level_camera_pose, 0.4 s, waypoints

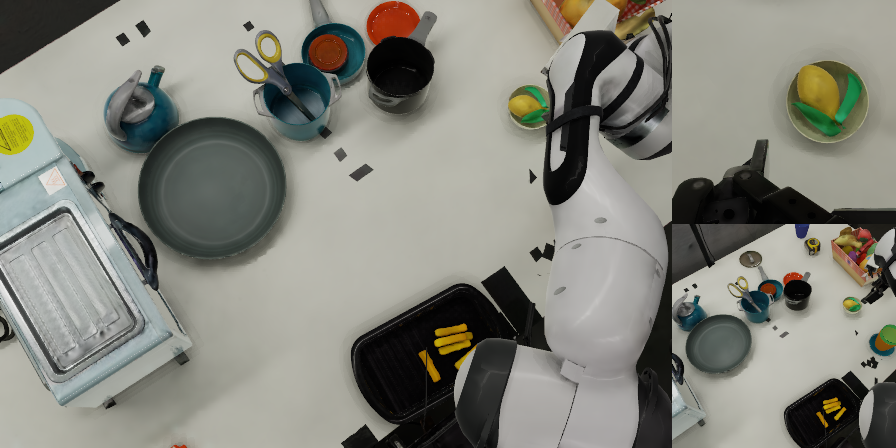R 359 1138 480, -23 95 20, 61 -2 79, 87. Camera 1281, 0 97 23, 100 0 0
R590785370477595520561498579087

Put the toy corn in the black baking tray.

R589785372473594521563500578088
